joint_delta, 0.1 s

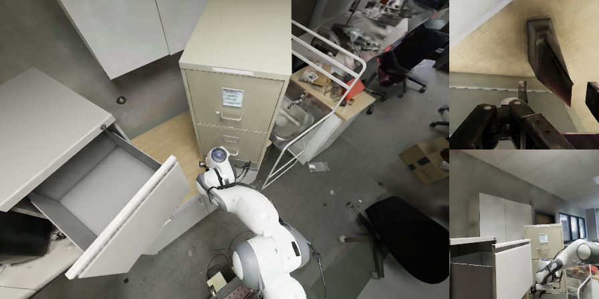R joints -36 38 21 -96 -15 150 24, 732 -207 153, 33 -2 -94, 52 84 17, 57. Camera 284 -8 1178, 42 -28 -86, -55 -83 0

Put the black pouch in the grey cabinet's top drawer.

R510506496511486493490499
